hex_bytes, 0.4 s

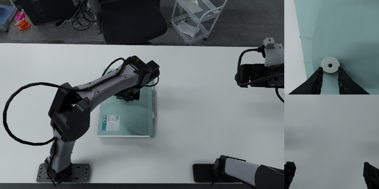R 369 499 307, 0 88 47, 100 0 -1, 94. L -75 713 337, -37 92 13, 93 38 -2, 23. Camera 809, 2 90 44, 100 -2 0

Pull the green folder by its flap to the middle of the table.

8008008008008008000008067FC7FD81C8007FCFFF
